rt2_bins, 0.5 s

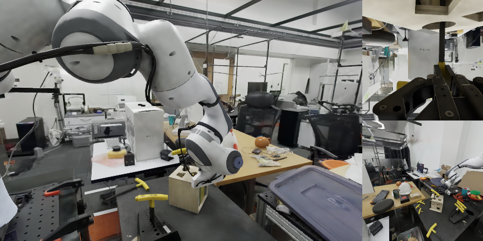R 645 72 208, 17 93 -32, -98 18 1, 11. Camera 183 -544 547, 57 80 -21, 82 -58 0

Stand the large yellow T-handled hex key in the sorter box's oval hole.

0 128 128 111 129 129 128 254
